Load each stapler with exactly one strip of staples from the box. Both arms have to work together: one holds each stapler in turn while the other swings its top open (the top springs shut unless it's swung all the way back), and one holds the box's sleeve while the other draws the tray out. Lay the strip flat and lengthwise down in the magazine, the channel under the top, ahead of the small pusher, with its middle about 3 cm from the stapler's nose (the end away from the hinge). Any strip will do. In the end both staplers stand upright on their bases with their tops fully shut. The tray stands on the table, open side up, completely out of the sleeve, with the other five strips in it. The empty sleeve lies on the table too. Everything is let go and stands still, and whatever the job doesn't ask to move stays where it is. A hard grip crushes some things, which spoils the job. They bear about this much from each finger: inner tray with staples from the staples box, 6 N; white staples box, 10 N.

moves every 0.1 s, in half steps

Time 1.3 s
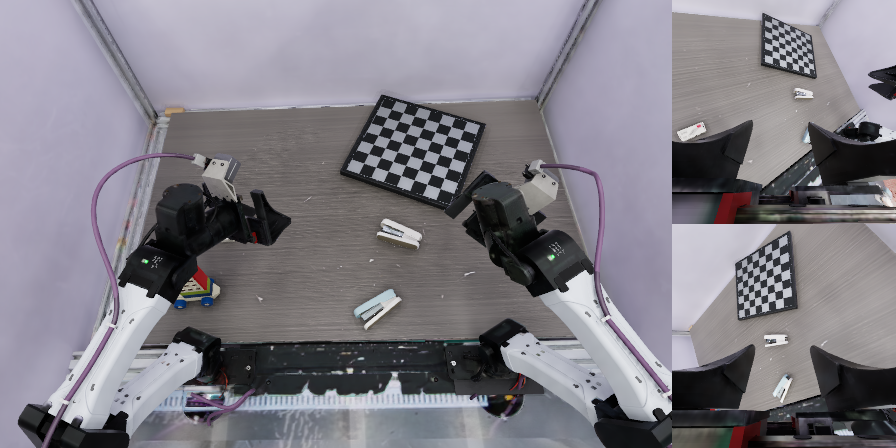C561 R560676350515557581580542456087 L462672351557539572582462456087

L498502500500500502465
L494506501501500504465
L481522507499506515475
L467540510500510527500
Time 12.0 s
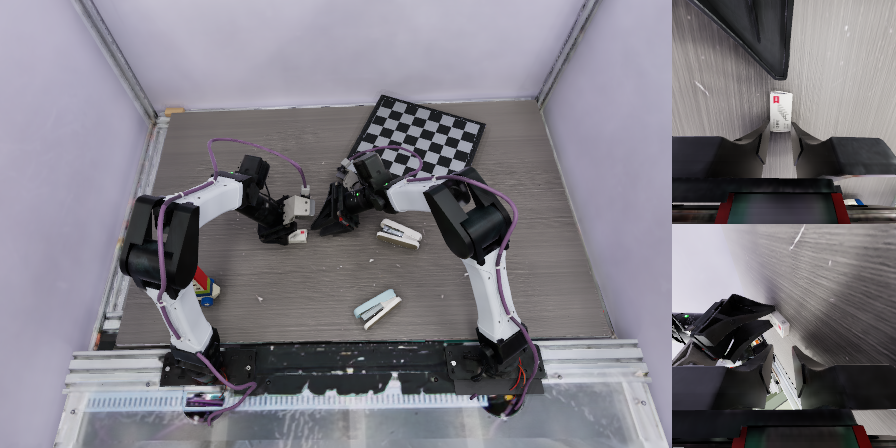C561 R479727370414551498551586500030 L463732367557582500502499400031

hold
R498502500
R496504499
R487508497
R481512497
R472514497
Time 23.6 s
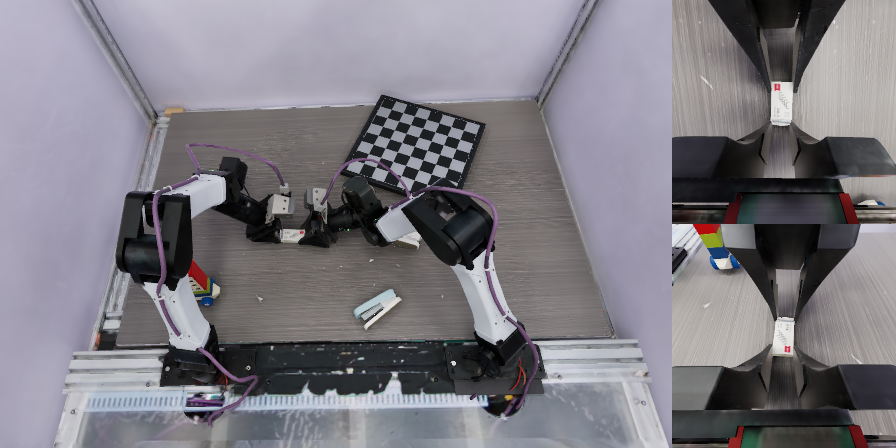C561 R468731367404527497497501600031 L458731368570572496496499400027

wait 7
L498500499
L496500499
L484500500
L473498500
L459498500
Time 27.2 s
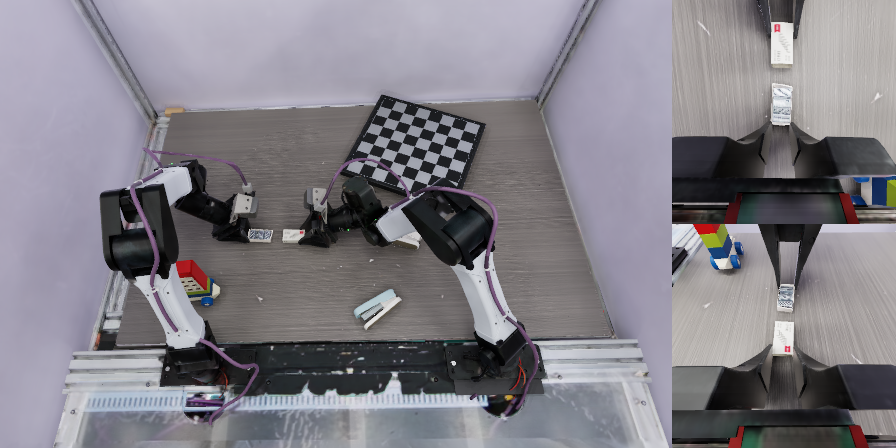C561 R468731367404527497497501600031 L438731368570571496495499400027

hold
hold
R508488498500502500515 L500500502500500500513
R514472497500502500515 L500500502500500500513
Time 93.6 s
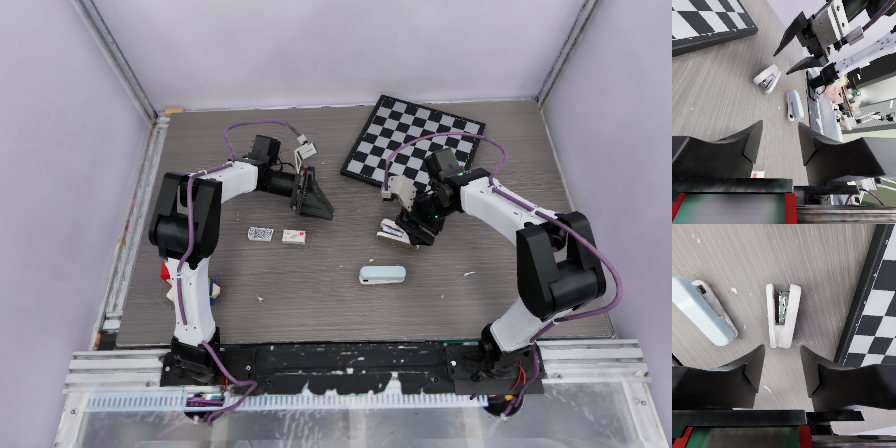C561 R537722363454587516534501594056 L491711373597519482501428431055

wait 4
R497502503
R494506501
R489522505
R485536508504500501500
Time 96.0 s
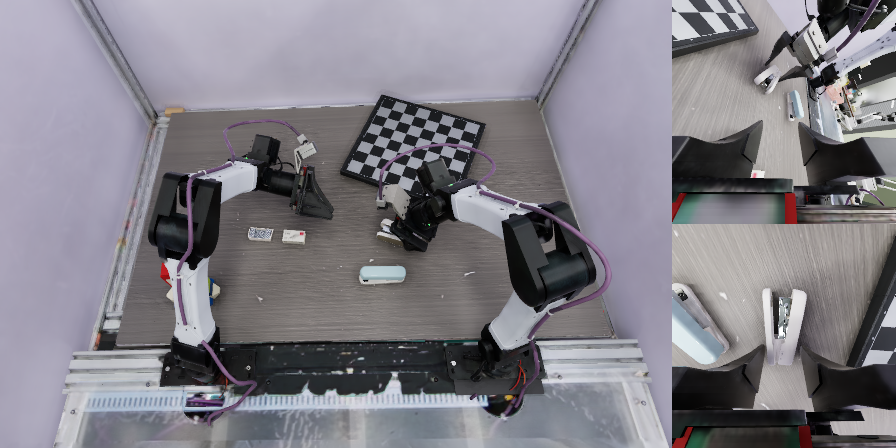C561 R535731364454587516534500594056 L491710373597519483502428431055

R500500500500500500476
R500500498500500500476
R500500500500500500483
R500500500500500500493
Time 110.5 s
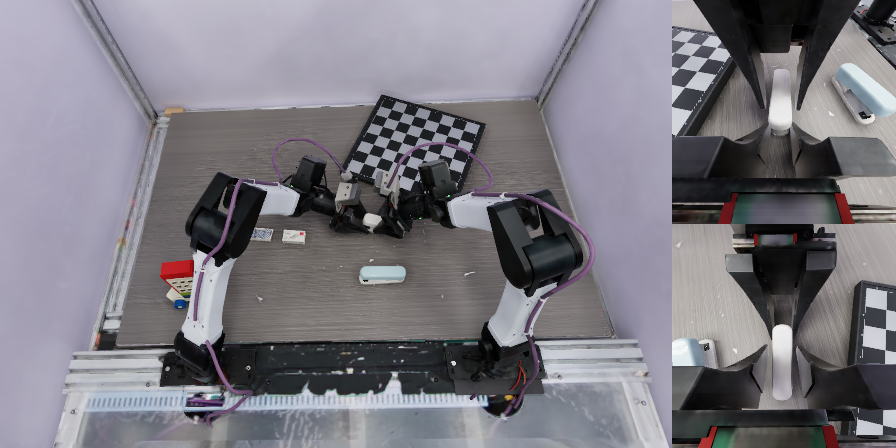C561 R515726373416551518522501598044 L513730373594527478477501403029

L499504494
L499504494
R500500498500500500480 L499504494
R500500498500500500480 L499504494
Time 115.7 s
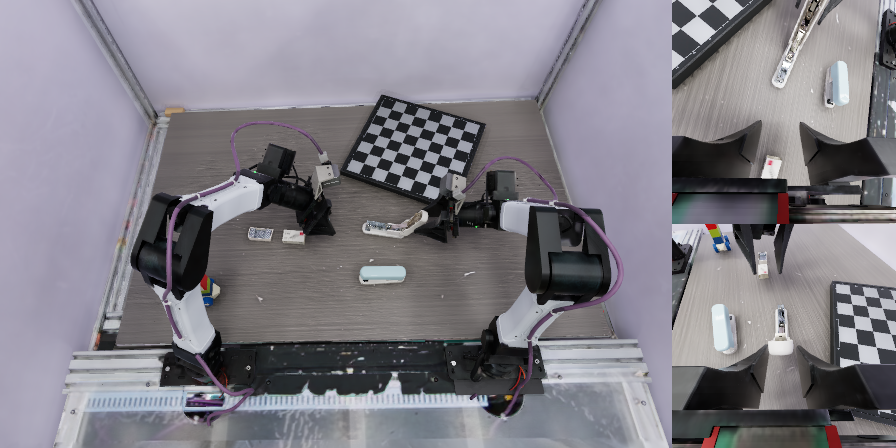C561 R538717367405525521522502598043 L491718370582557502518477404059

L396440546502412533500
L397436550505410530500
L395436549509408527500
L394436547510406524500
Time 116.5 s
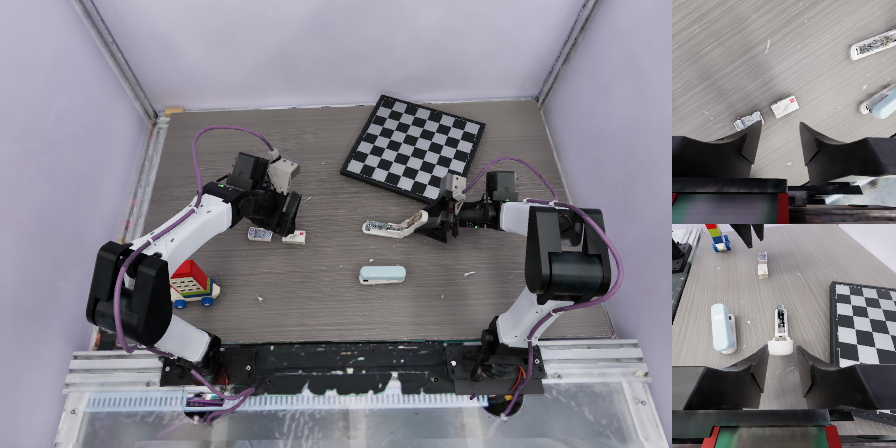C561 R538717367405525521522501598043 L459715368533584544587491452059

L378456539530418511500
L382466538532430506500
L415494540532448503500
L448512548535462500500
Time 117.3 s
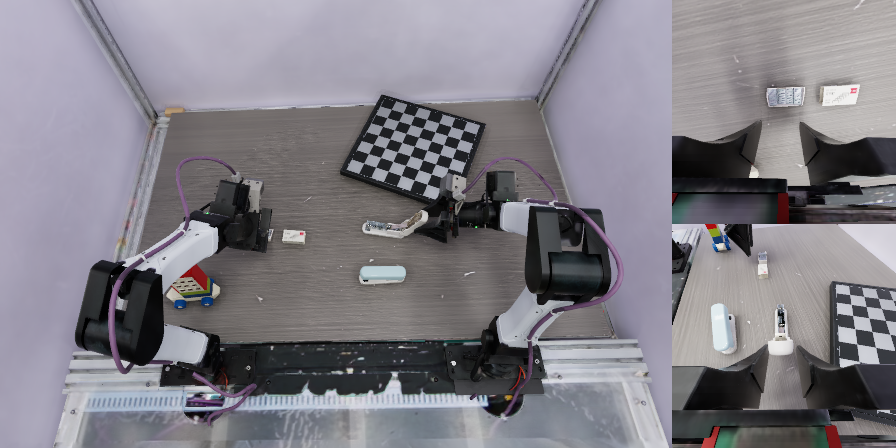C561 R538717367405525521522501598043 L441726363508586550598501482059

L503446571535490491500
L502448565533490492500
L501450564531490492500
L503450561531490492500
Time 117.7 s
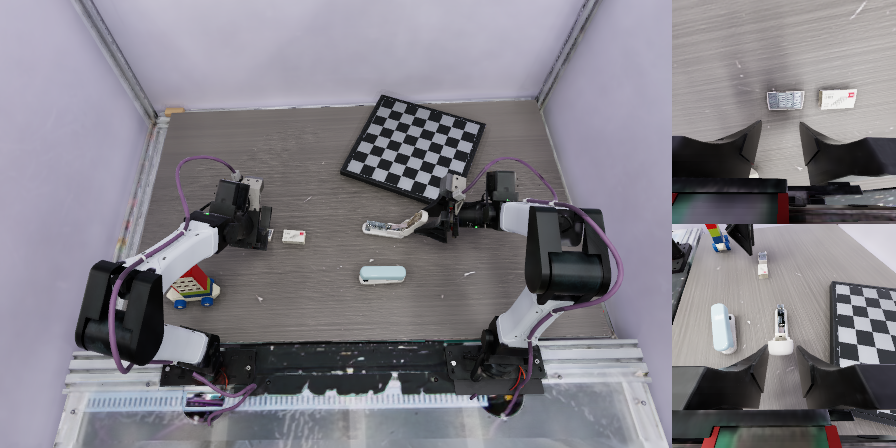C561 R538717367405525521522501598043 L441725364508585552599501483059

L502452557529492493500
L502456551525494494500
L502460543521496495500
L504466534517498496500
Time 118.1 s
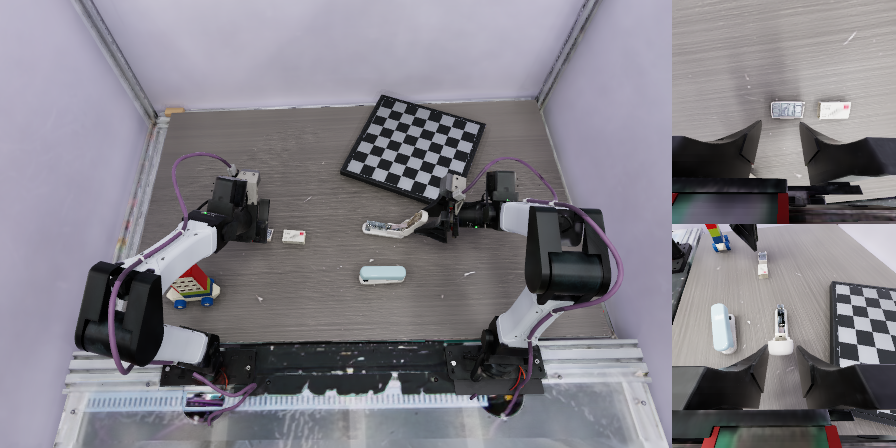C561 R538717367405525521522501598043 L441722369508580559599501486059

L505474521512500497500
L502488510
hold
L499504496
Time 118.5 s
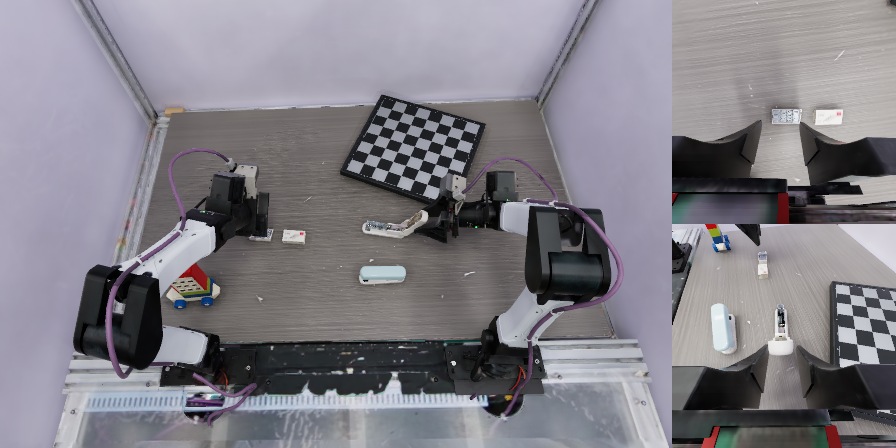C561 R538717367405525521522501598043 L441719372509577563599500487059

L499504496
L499504496
L499504496
L501504496
L501504496
L501504496
L501504496
L501504496
L501504496
L501504498
L501504498
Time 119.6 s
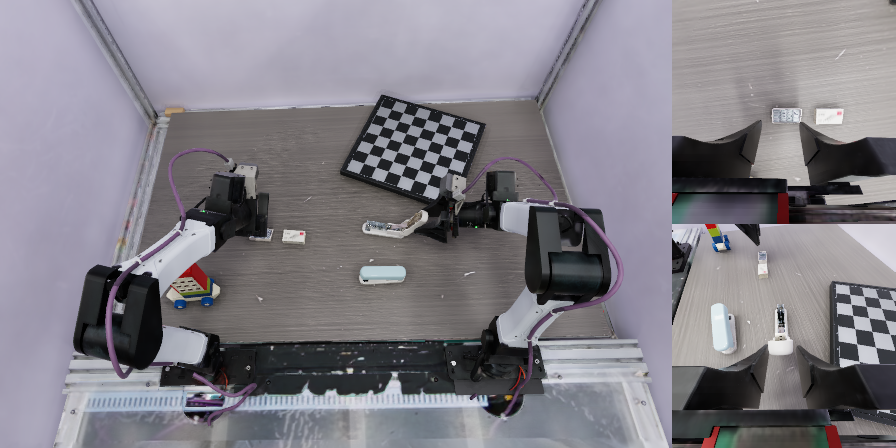C561 R539717367405525521522501598043 L441719371508577563599500487059

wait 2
L500510500
L500516502500498500500
L499528506
L500538508502496500500
L498544507
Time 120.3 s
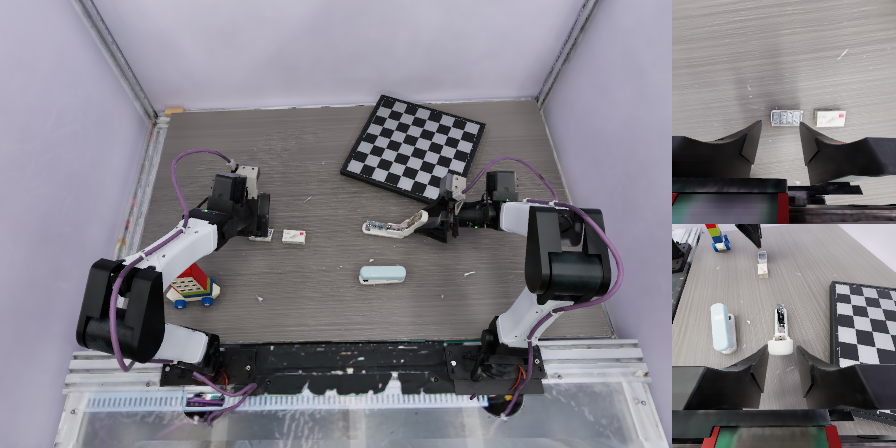C561 R539717367405525521522501598043 L441722372508578562599500487059

L499548502500494500500
L497536503
L497526503504494499500
L496520501504494499500
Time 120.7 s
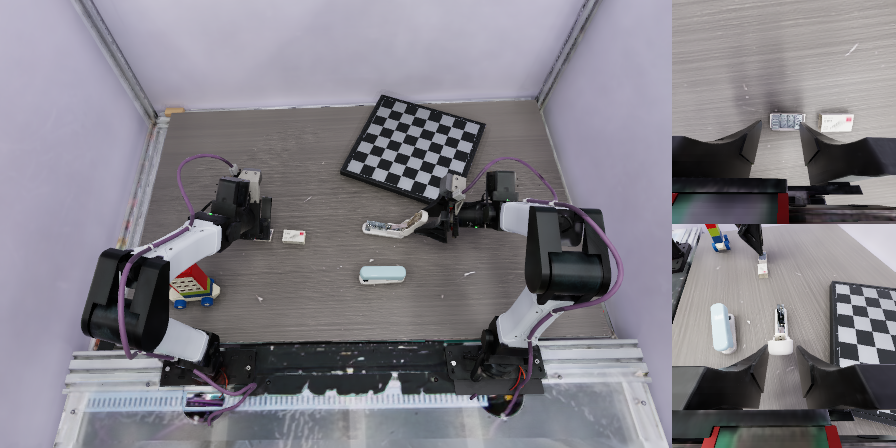C561 R539717367405525521522501598043 L441726372508578562599500487059

L498520499
L498518499
L495518497
L495518495
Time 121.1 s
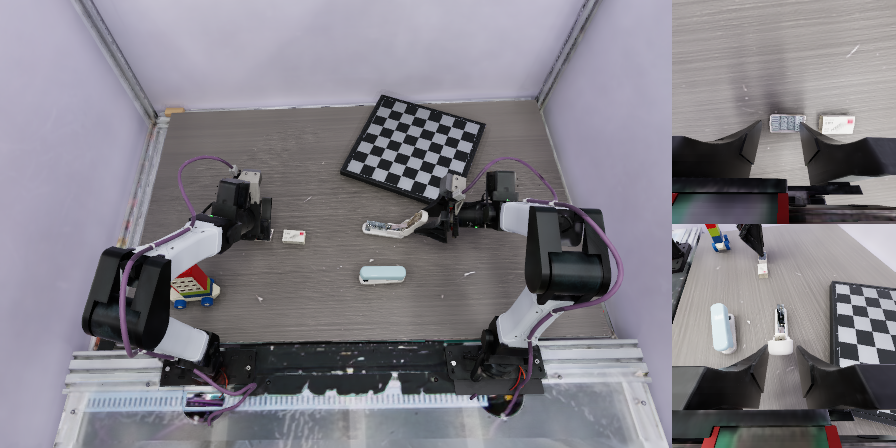C561 R539717367405525521522501598043 L441727373508578563599500488059

L495516495
L495514495
L495514495
L495514495
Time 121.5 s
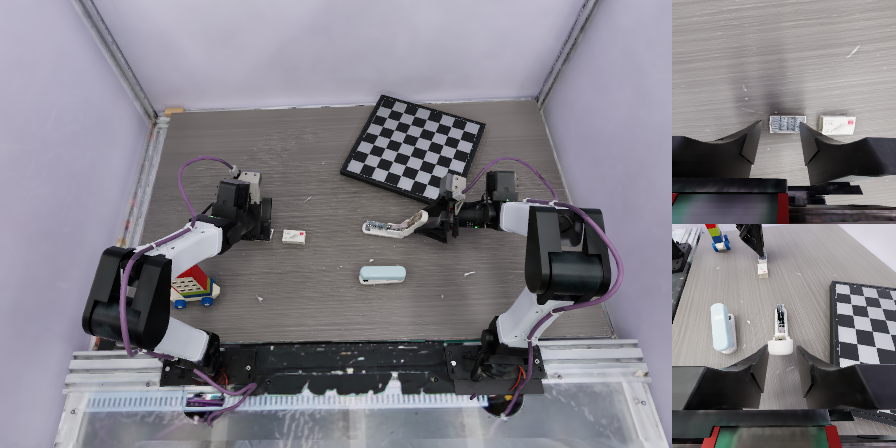C561 R539717367405525521522501598043 L441728373508577563599500488059

L497512495
L497506497
hold
L498504499
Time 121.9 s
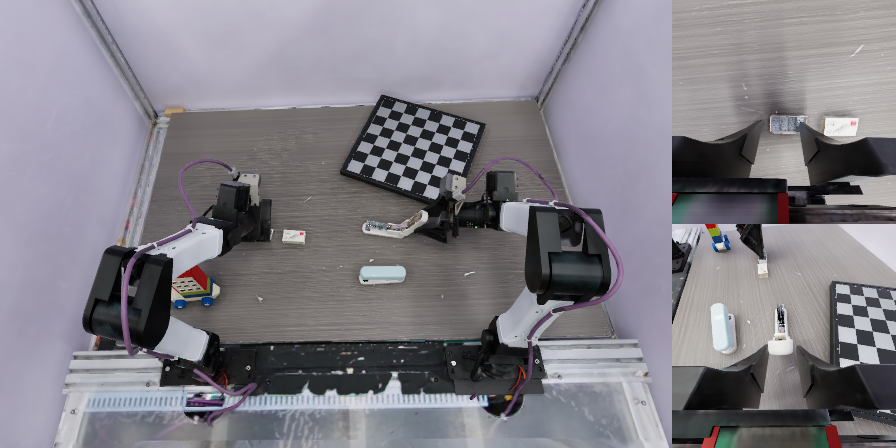C561 R539717367405525521522501598043 L441729373507577563599500490059

L500502498
L499502496
L499504496
L499502496
L499502496
L499502496
L497502497
L499502496
L499502496
L499502496
L499502496
L499502496
L499502496
L499502496
L499502496
L499502496
L499502496499502502479
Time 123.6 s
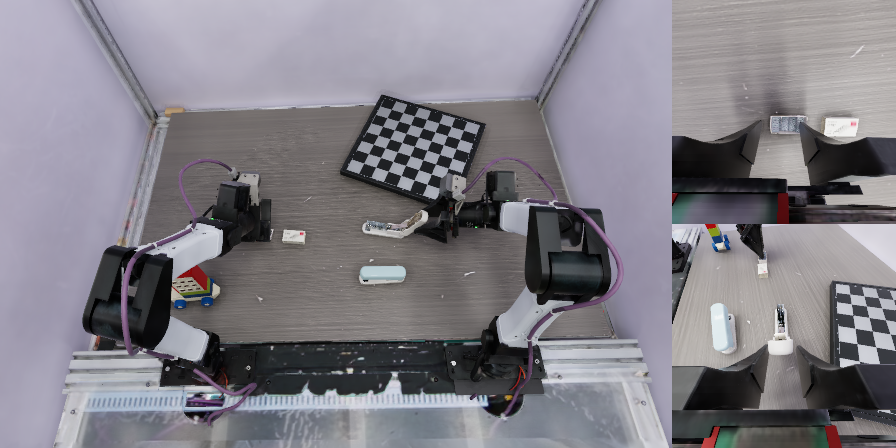C561 R539717367405525521522501598043 L441729373507577563600500490056

L499502496499502502479
L500502498498502500485
L498502499
hold
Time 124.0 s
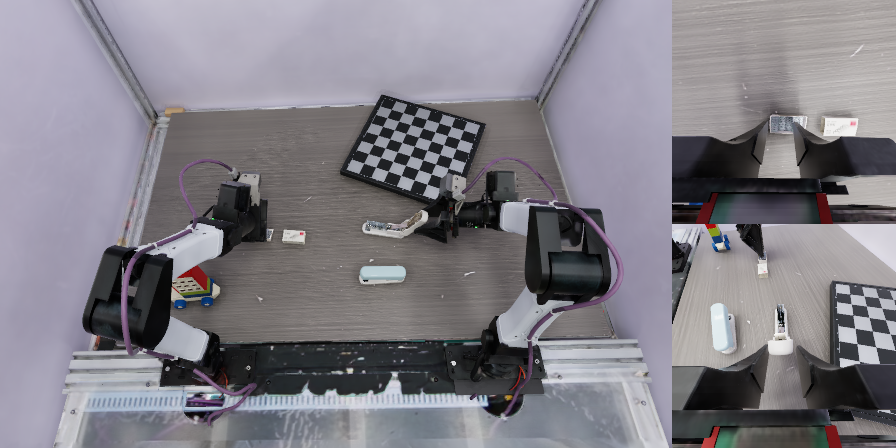C561 R539717367405525521522501598043 L441729373507577563599500490039

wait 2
L503488514504502499500
L507474529508502498500
L509470529508502498500
L509466527508500498500
L508462525510500498500
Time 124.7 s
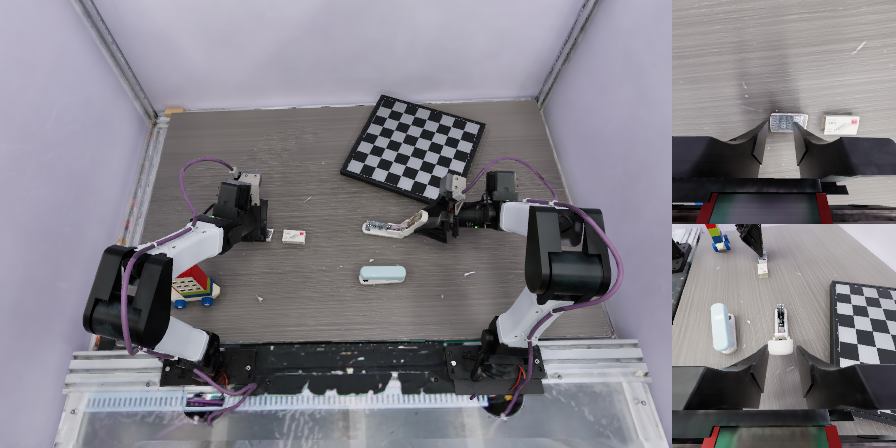C561 R539717367405525521522501597043 L441729372506579561599501489039

L509456527512500497500
L505458519509500496500
L503460514507500496500
L504460516509500496500
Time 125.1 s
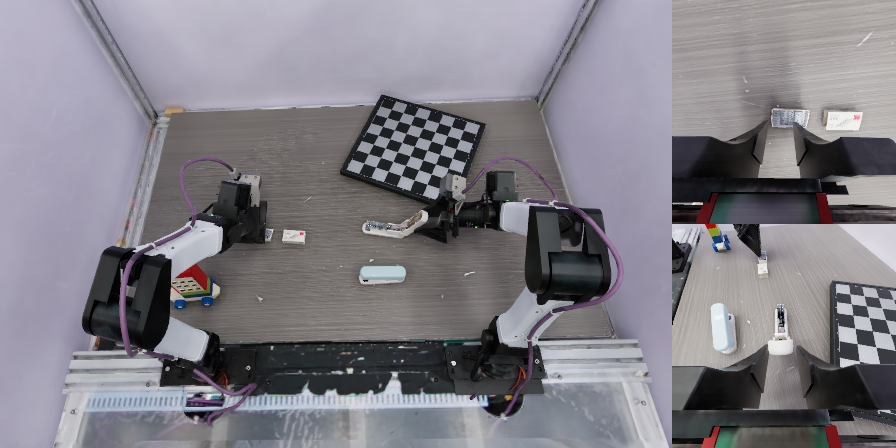C561 R539717367405525521522501597043 L440729370505581558599502489039

L508460523511500495500
L512460530513500495500
L512460532515500494500
L513460536517500494500
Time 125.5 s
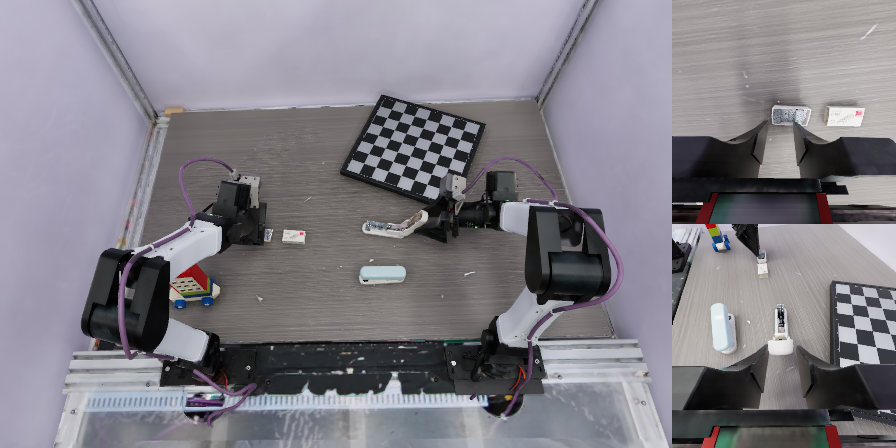C561 R539717367405525521522501597043 L440729369504582557599502489039

L511460536517500494500
L511462534517500494500
L509468529515500494500
L509480518511500495500
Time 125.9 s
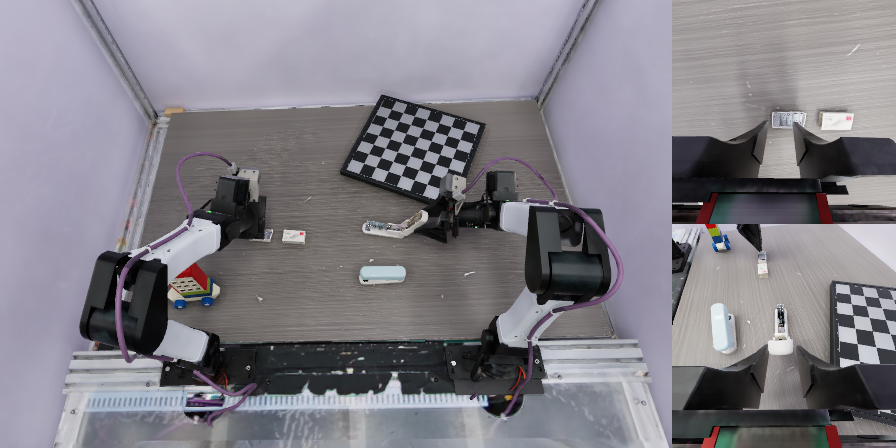C561 R539717367405525521522501597043 L441724372506579561599501489039

L507492511505500497500
L503498505
hold
hold
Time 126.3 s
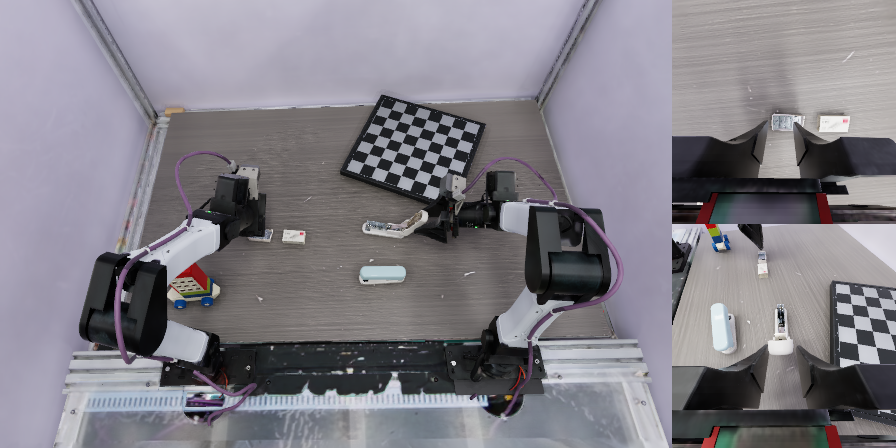C561 R539717367405525521522501597043 L441723373506577563599501489039

hold
hold
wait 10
L507504496500500500478
L515506494500500500478
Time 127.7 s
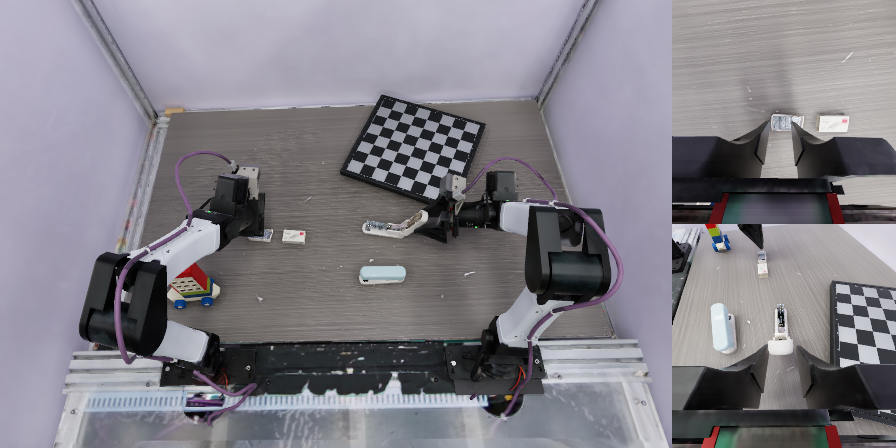C561 R539717367405525521522501597043 L441723373506577563599501489026

L524508490498500500484
L534510487
L532518488500500502500
L526522487
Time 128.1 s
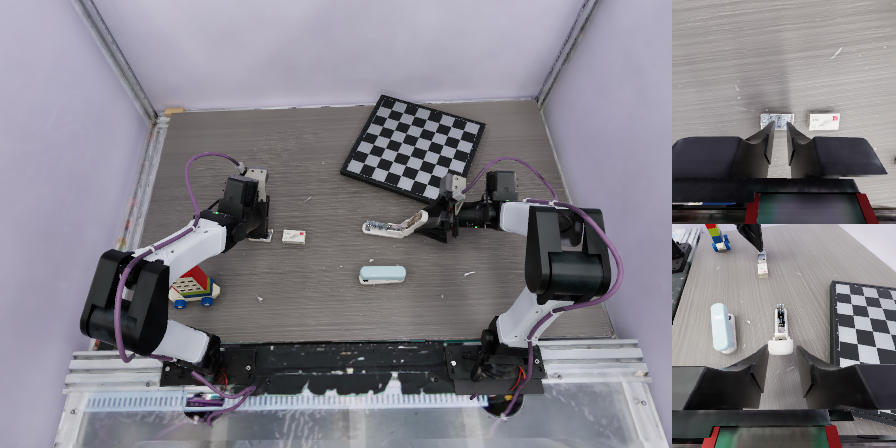C561 R539717367405525521522501597043 L446724372509578562599500487018

L511522493500498502500
L502526491
L495526489
L495522487
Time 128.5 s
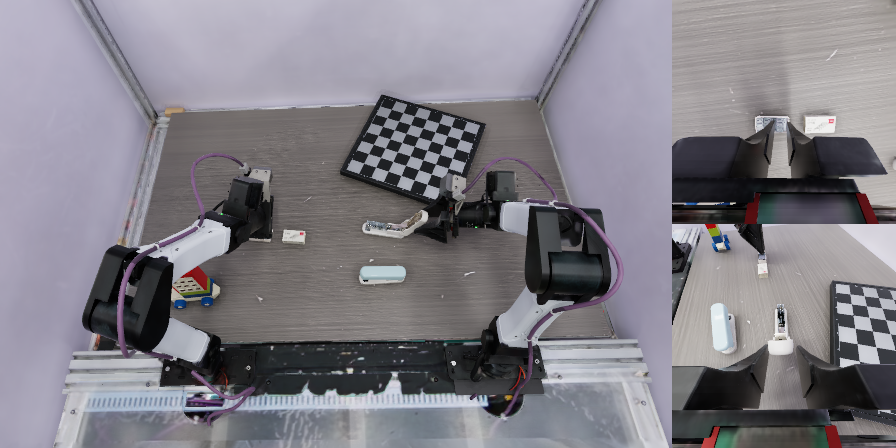C561 R539717367405525521522501597043 L448725373509577563599499487018

L493518487
L493518487
L493518487
L493518487
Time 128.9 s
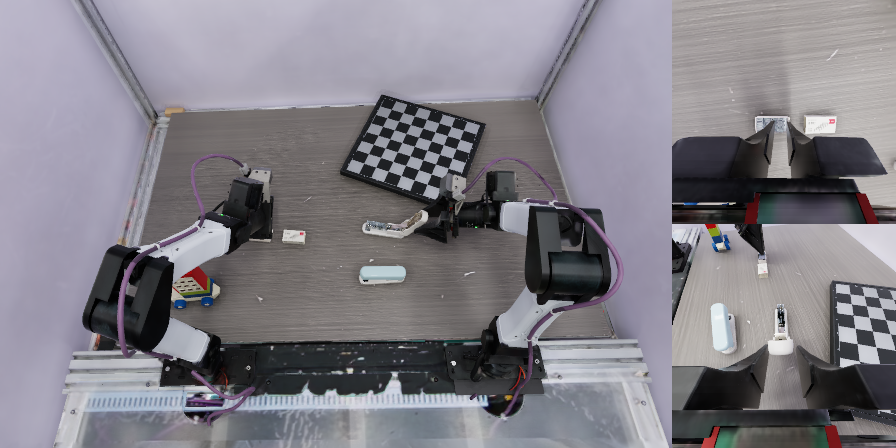C561 R539717367405525521522501597043 L448725373509577564599499487018

L495516487
L498508492
L499504496
hold
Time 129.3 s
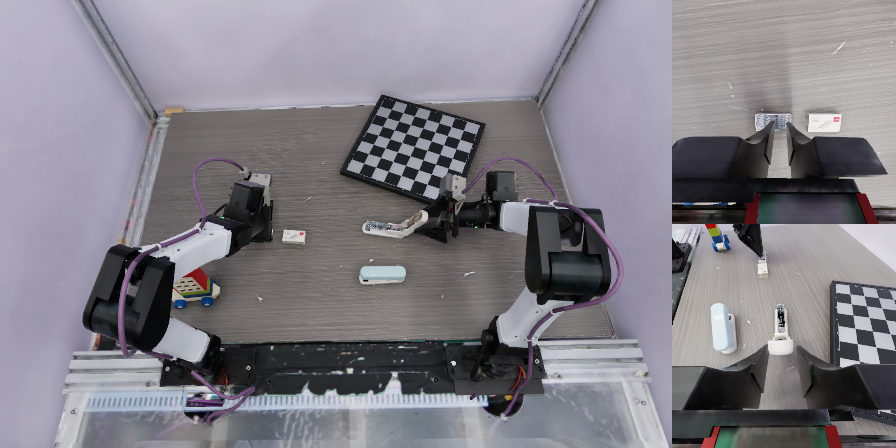C561 R539717367405525521522501597043 L447727371507578563599500488018

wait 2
L502502500
L501506498
L501510498
L501512498
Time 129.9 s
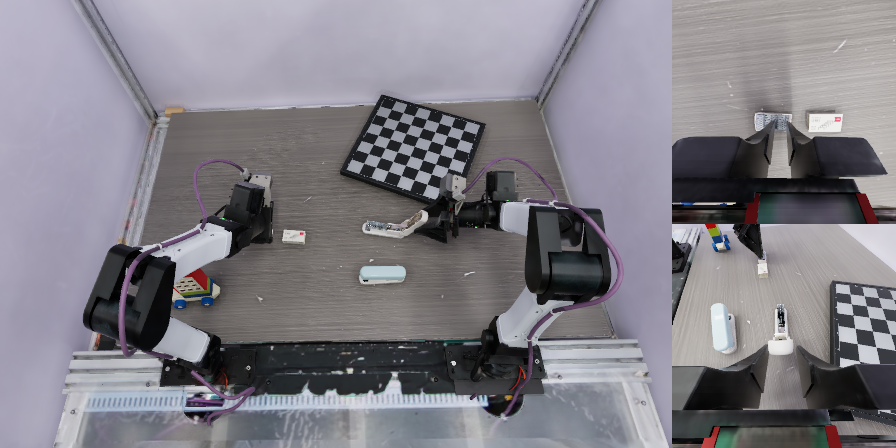C561 R539717367405525521522501597043 L447728371507578562599501488018

L502510500
L502506501
hold
hold
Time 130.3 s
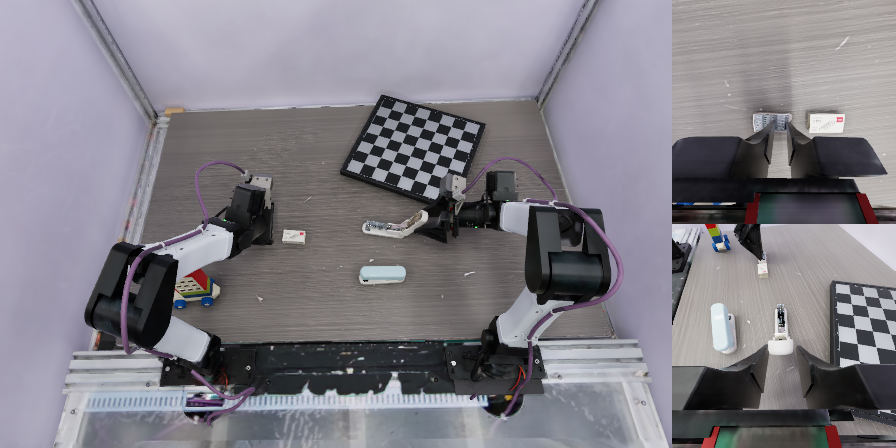C561 R539717367405525521522501597043 L447729371507578562599501488018

hold
hold
hold
L500500500500500500491
L500500500500500500491
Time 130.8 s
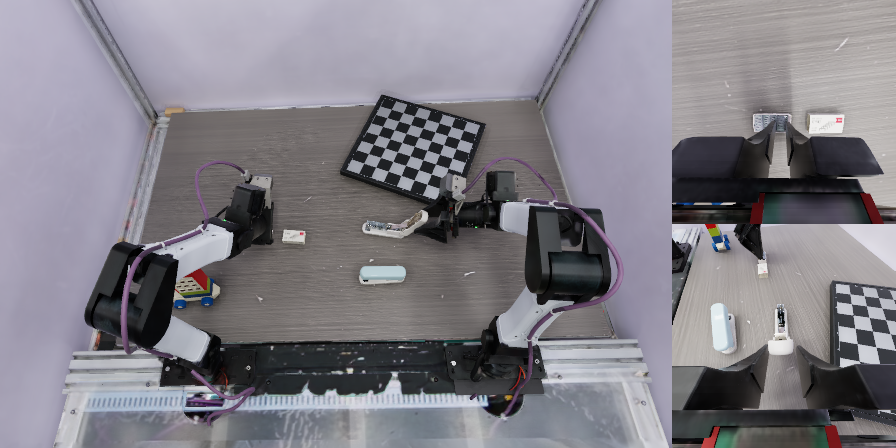C561 R539717367405525521522501597043 L447729371507578563599501488013

L500500500500500500493
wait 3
L502484508502500500500
L506466515504500499500
L507456519506502499500
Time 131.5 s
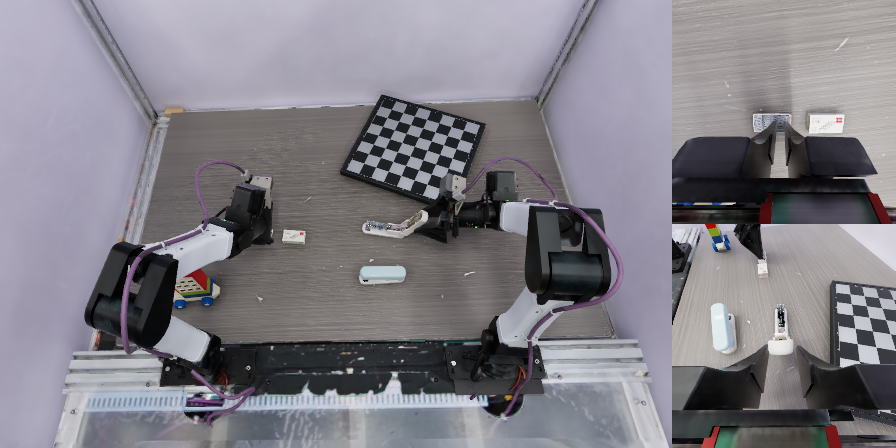C561 R539717367405525521522501597043 L447729371507578563599501488011

L509444520508502498500
L511432510502512501500
L513422495495522505500
L547428490488542509500
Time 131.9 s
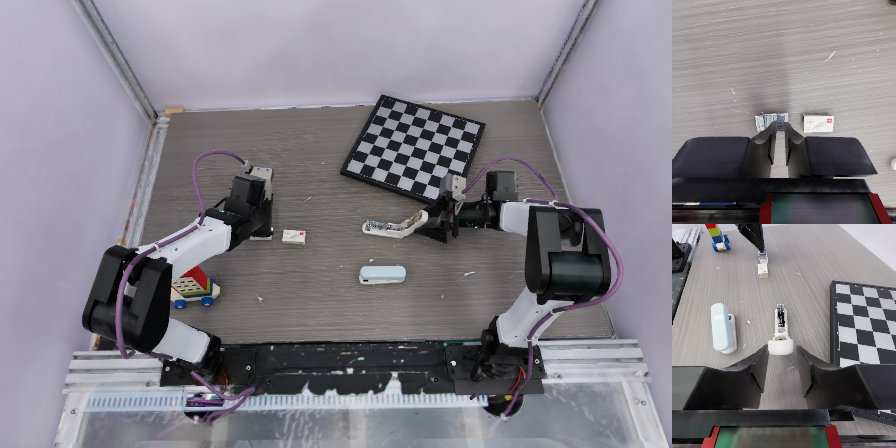C561 R539717367405525521522501597043 L448723373508577563599501487011

L580444482483560513500
L601468477479576514500
L605490474477586516500
L595500475477590516500
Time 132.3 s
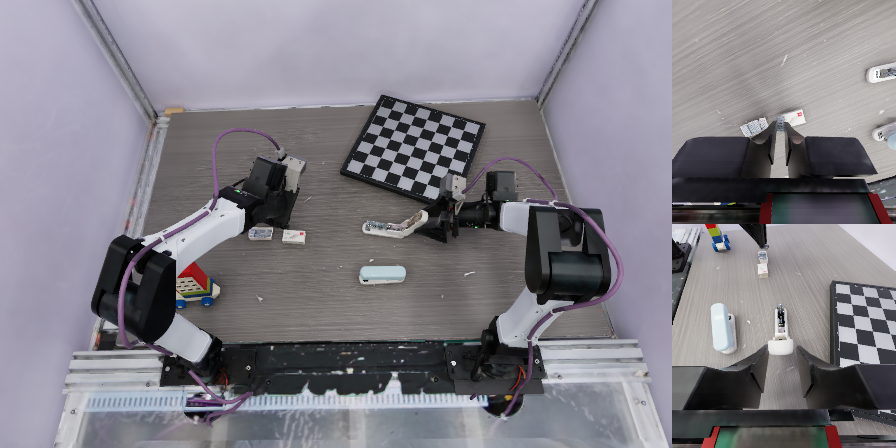C561 R539717367405525521522501597043 L464716373523582553589505454011

L594494479483592513500
L594488481485596508500
L596486480488596503500
L594486479490596500500
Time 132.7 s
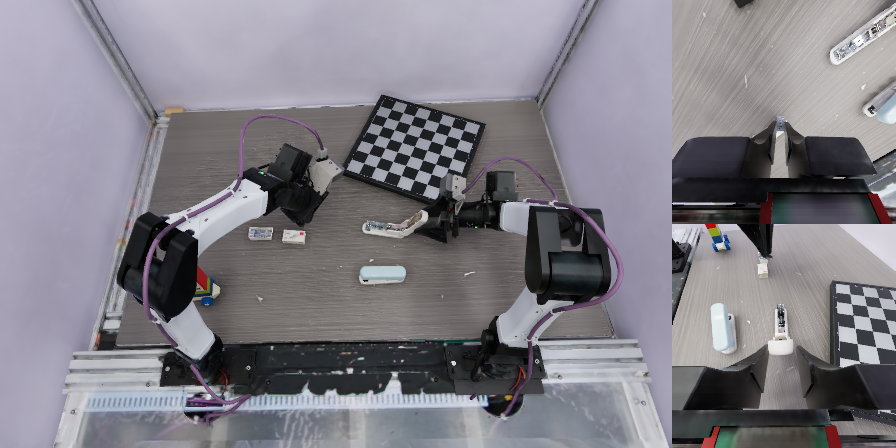C561 R539717367405525521522501597043 L478716373537586535563505423011

L595486476489596499500
L597486476490596494500
L599486476491596490500
L601488475491592488500
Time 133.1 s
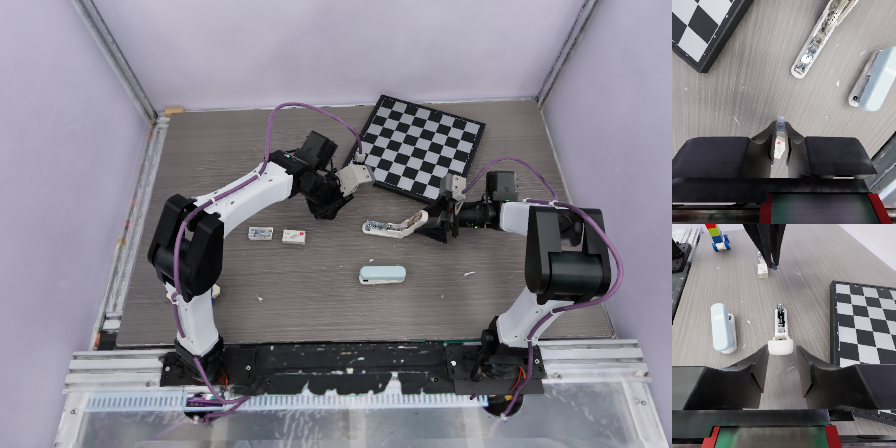C561 R539717367405525521522501597043 L493716374548586515527502404011

L602488473490590486500
L605492476492578485500
L603498475494570483500
L585508471492554485500
